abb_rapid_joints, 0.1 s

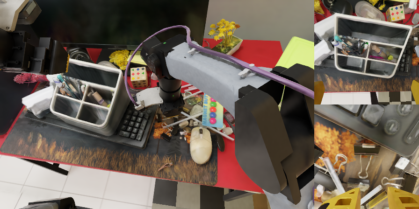R joints 40 131 110 -65 -1 -71, 348 50 48, 4 6 -100, 93 37 5, 25. L joints 13 78 98 -83 6 12, 279 298 302, 45 -1 -89, 0 -100 1, 93. Camera 56 -1 558, 50 15 -85, 15 -98 -8
T_ROB_R: MoveAbsJ [40.3,131.4,110.2,-65.1,-1.2,-71.2], vmax, fine, tool0;
T_ROB_R: g_MoveTo 25.2;
T_ROB_L: MoveAbsJ [13.3,78.1,97.5,-83.1,6.5,11.9], vmax, fine, tool0;
T_ROB_L: g_MoveTo 93.0;

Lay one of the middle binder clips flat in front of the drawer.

T_ROB_R: MoveAbsJ [41.0,134.5,113.6,-70.0,-0.3,-75.6], vmax, fine, tool0;
T_ROB_R: g_MoveTo 24.4;
